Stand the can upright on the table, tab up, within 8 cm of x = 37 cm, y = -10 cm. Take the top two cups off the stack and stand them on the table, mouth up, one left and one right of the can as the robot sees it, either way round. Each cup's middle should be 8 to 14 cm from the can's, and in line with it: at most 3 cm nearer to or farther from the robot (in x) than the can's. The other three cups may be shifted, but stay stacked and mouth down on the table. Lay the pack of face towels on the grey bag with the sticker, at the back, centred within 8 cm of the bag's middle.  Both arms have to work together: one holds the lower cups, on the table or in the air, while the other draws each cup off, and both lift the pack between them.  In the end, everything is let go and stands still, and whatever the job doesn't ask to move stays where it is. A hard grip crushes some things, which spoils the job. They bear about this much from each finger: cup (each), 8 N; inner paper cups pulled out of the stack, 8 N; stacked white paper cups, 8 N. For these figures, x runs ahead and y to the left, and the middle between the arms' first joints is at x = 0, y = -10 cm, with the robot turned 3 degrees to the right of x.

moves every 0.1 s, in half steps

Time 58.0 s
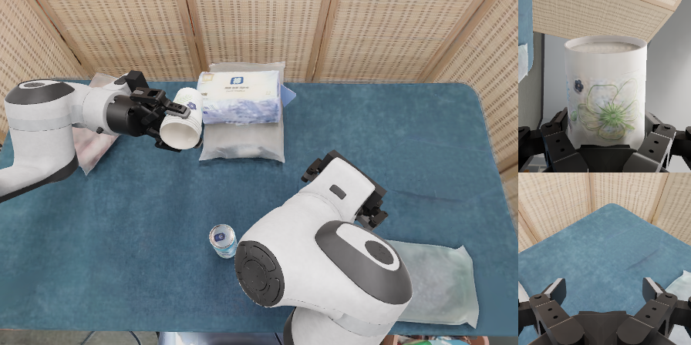C568 R549644307554563555573496432085e545554171 L477635329593482469490404526070e407579252

R450486440526474481500 L503498491473532507500
R461490449522478484500 L500502494478528505500
R455492449523476486500 L500502494477530507500
R449492451525474486500 L501500491476534510500
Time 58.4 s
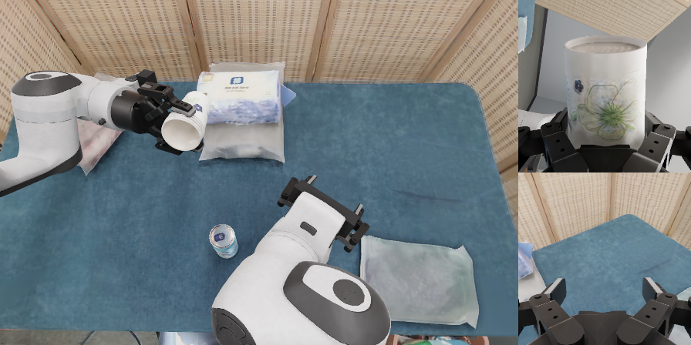C568 R538644302549556567582496443085e543557163 L478633326590481460498408540070e408581254

R459492458522478489500 L498504492480530509500
R455492458524476490500 L498502492478530509500
R449490458524472490500 L499502490475532512500
R461490464523478493500e496534434 L496506493480528510500
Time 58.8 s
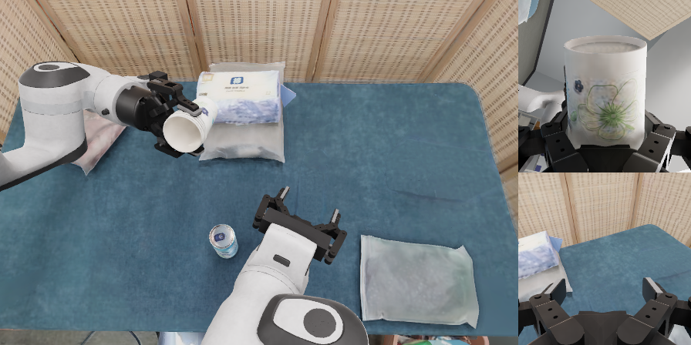C568 R528644299540550577589497455085e542559158 L480630324586480452508414550070e409582256

R456492461523476493500e496534436 L498506492478530511500
R448492462523472495500 L499506490477532514500
R458494467522476495500 L496508493481528512500
R454494468522476495500 L497510490479530513500
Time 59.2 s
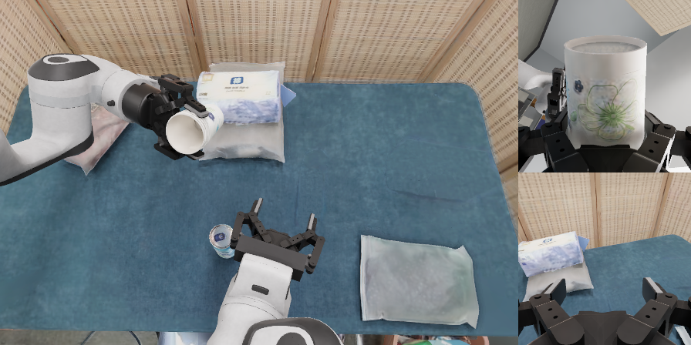C568 R516645296527542586596498471085e542561154 L482628321580479444522422559070e411584258

R448492468522472497500 L496508489478532516500
R460492473520476498500 L493512492481528514500
R454490473520474498500 L494512489482528516500
R446490475521472500500 L496512487478530517500
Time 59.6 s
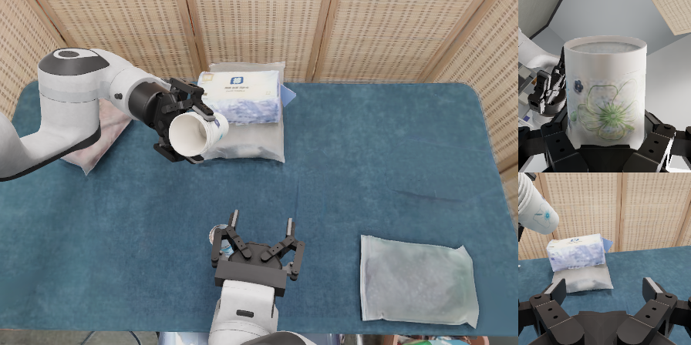C568 R507645293515537592599498485085e541563151 L483626318575478437533431564070e412585259

R454488481517476501500 L493514490481526514500
R443488480517472501500 L494516487482528516500
R433488481517468501500 L495516483479532521500
R445492484514474504500 L492518488483528518500
